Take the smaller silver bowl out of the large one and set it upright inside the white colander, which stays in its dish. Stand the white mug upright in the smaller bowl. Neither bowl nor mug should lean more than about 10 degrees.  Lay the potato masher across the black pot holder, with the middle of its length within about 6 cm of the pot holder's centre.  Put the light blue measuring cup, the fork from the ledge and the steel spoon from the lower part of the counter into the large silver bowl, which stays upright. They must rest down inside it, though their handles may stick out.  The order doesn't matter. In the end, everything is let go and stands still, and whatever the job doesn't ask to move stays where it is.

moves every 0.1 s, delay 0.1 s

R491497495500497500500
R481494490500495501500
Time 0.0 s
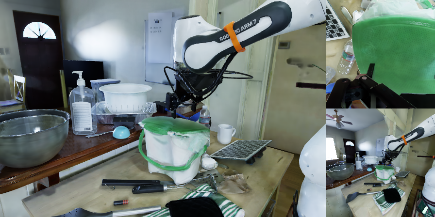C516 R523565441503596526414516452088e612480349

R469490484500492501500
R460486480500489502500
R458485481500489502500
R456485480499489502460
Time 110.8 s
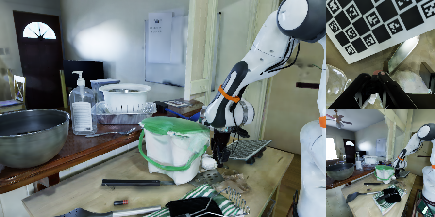C516 R566630464497600505521506402052e594482383

R504509509502504498493
R503507509502509499493
R502506508501514499490
R503507506500519498495
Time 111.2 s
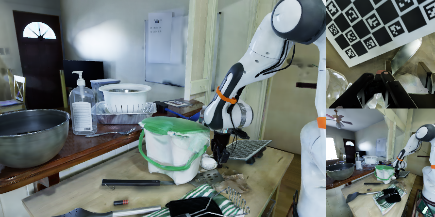C516 R566630465497600506516507401043e592483384

R503507506500521497490
R504508505500522497494
R504508505500522497490
R504509504500522496495
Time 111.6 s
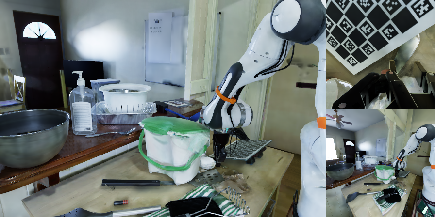C516 R566630466497600507496507400032e591483384

R505510503500521496491
R505511502499519496495
R505512502499513496500
R505513500499508495500
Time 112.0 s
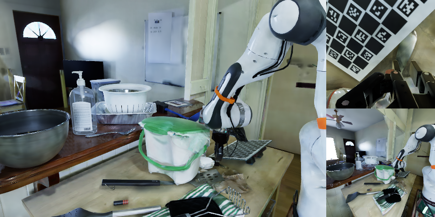C516 R566630467497600507479507402023e591483384

R506514500499505495500
R506515500499504495500
R506514500499503495500
R506514500499502494500
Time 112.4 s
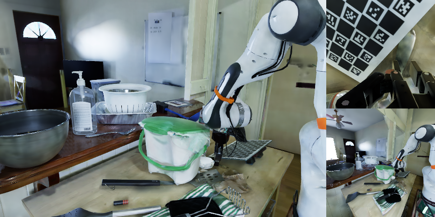C516 R566630467497600507476506403023e590483384

R506514500499501494477
R506514500499501494477
R506515499499501494480
R507513496499501494490e480506503
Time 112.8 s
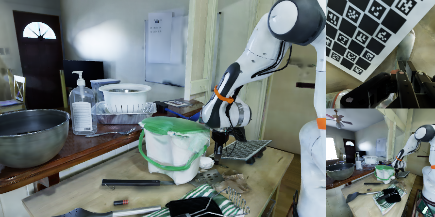C516 R566630467497600508476507403001e590483384

R507512497499501494500
R507512497499501494500
R507512497499501494500
R507512497499501494500
R507512497499501494500
R507512497499501494500
R507512497499501494500
R507512497499501494500
R507512497499501494500
R507512497499501494500
R507512497499501494500
R507512497499501494500
R507512497499501494500
R507512497499501494500
R507512497499501494500
R507506496499501494500
R507500496499501494500
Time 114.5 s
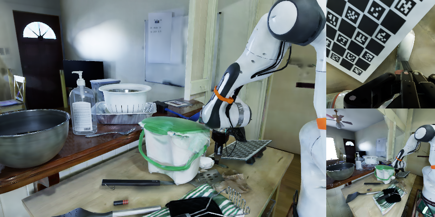C516 R566630467497600508476507403000e590483384

R507497496500496494500
R505493497501492496500
R502493497501493498500
R499494497500496500500
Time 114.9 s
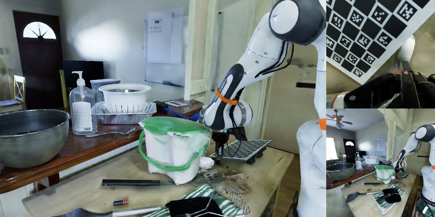C516 R568629467502600509482509402000e591483383

R498496497500499501534
R499498498499500501534
R499499499499500500530
R500500499500500499521
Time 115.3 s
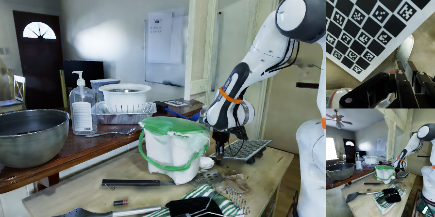C516 R568628466501600509483509402022e594482383

R500500500500500499512
hold
hold
hold
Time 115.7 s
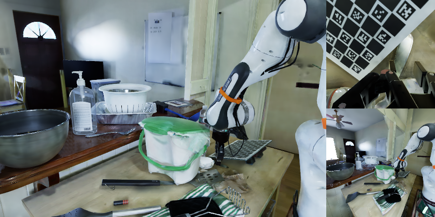C516 R567628466501600509484509402034e594482383

hold
hold
hold
hold
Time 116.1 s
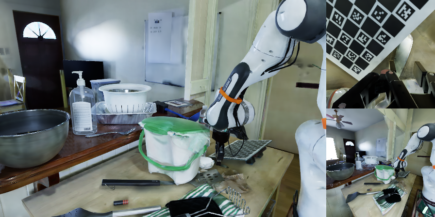C516 R568628466502600509483509402034e594482383

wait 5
R499502501
R498503502
R498506502
R497509503
R498510504
R499511506
R501510507
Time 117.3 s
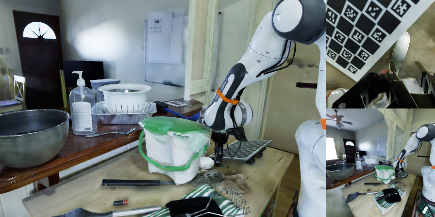C516 R566630465502600507482507402034e591483383

R502509508
R504510505
R505511503
R505511502
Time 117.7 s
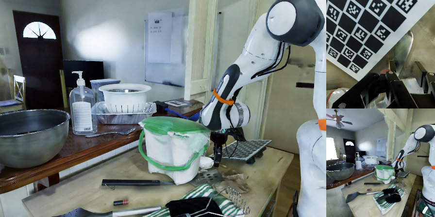C516 R566630467501600508482508402034e588483384

R505511500
R505511500
R505511499
R506511499
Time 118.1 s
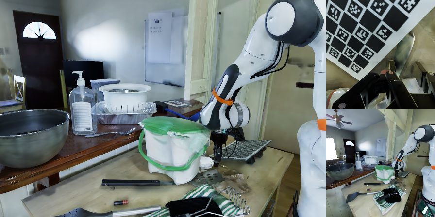C516 R565630467500600508482508402034e588483384

R506511499
R506511499
R506511499
R506510499
R506510499
R505503499
R504496500
R502495501499494501500
R498494501496489504500
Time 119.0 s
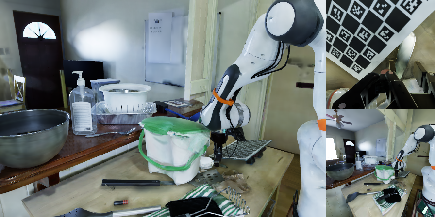C516 R566630467502600509484509402034e588483384

R496495501496490505500
R497495502497493505500
R497496502499496504505
R496498500499498503505
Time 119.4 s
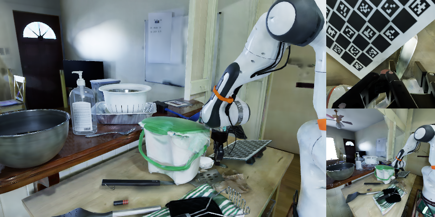C516 R567629468500600506491506401035e589483384

R496499499499498503500
R496499499499498503500
R498499500499499503500
hold
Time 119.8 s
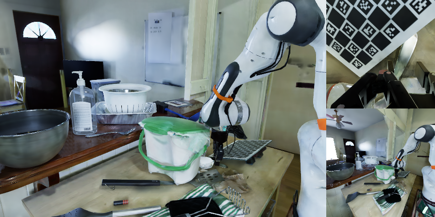C516 R566629467498600505492505400039e589483384

hold
hold
hold
hold
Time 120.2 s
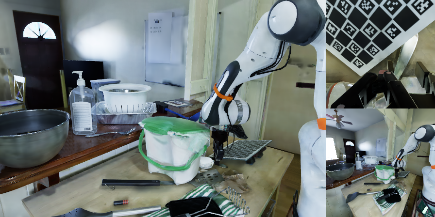C516 R566629468497600505492505400039e590483384

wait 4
R500502501
R501503501
R501504501
R502505502
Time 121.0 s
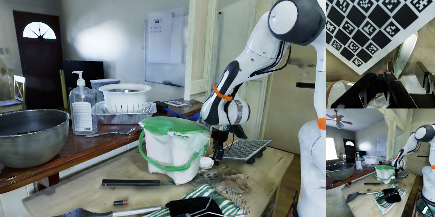C516 R565629467496600505491504400039e590483384

R503507502
R503508503
R504509503501499497500
R504509504502499497500
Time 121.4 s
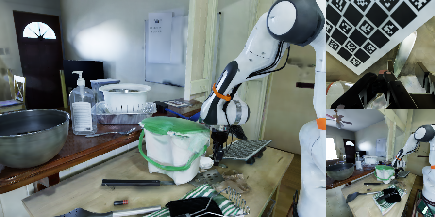C516 R565630467495600504491503400039e589483384

R504508505502499497500
R504508506502500498500
R504507508503500498500
R504507508503500498500
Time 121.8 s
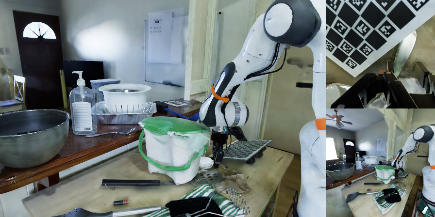C516 R565631466495600503492503400039e587484385

R504507508503500498500
R504507508503500498500
R505506508503500497500
R505505508503499497500
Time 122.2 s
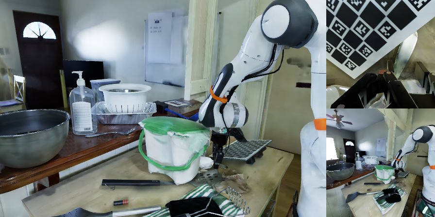C516 R564632466495600503491503400039e586484385

R505504507503499497500
R505504507503499497500
R505504507503500497500
R505504506502500497500
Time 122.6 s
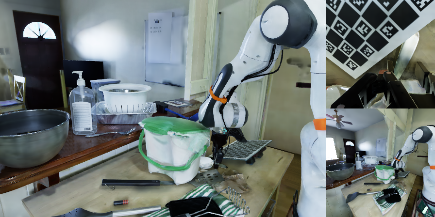C516 R565632467495600504492504400039e586485385

R504505504
R500500500500500500500
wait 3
R501500500500504500495
R502500500500508499495
R503501500500511498500
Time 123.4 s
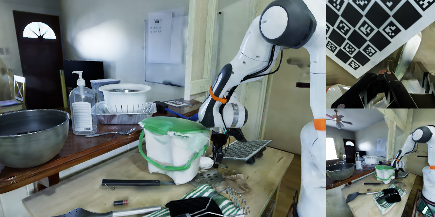C516 R565632467495600505490504401034e586485385

R504501500500514498500
R504501500500515497494
R504501499500515497494
R504501499499515496500
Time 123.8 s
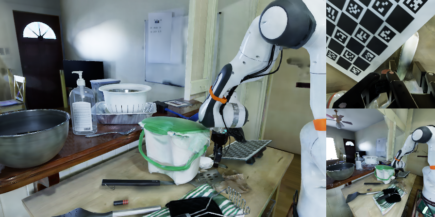C516 R565632468496600505478504403027e585485385

R505502499499515496500
R504503499499511496500
R503503499499507496500
R503504498499504496495
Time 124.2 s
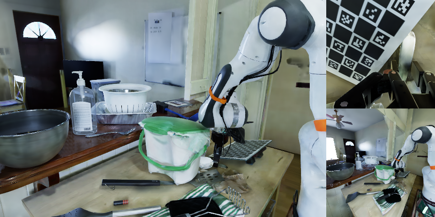C516 R566632468497600505467504406028e585485385

R503505498499502496495
R503504497499502496500
R503504497499502497500
R503504497499502497477
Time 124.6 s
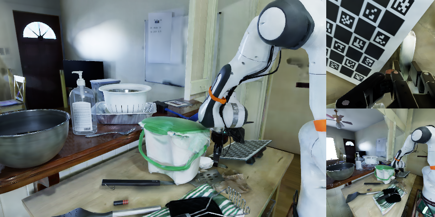C516 R566632468497600505467504406022e584485385

R503504497499502497477
R503504497499502497481
R503504497499502497482
R503504497499502497482
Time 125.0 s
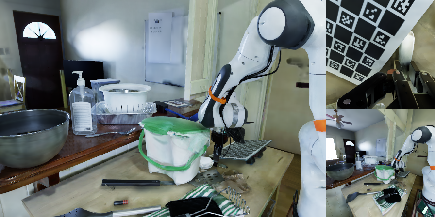C516 R565632468497600505467504406018e584485385

R503504497499502497482
R503504497499502497490
R503504497499502497490
R503504497499502497490
R503504497499502497490
R503504497499502497490
R503504497499502497490
R503504497499502497490
R503504497499502497490
R503504497499502497490
R503504497499502497490
R503504497499502497490
R503504497499502497490
R503502496497503497490
R503500496495504497490
R503496495491507497490
R503493494487509497490
R505489493484511496490
R507486493482512495490
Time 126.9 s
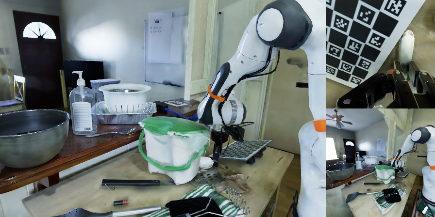C516 R565631466497600495461494408018e583485386

R511484493482514493490
R515484493482514491490
R517484493484513488490
R519485493486512487490
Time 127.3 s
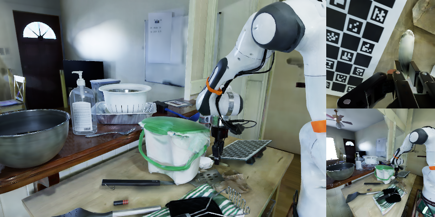C516 R567627463498597477450479416018e581486387

R520485493489511485490
R520486492492510485490
R521485492494509485490
R521485491496509485490
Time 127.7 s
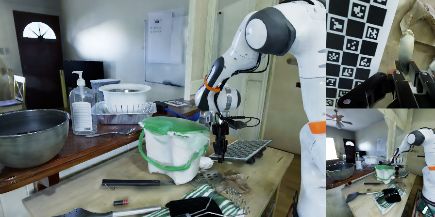C516 R571624461505594468441477423018e579488388

R520485490497508485490
R520485489499507486490
R519484488500507487490e519491491
R518483486501506488490
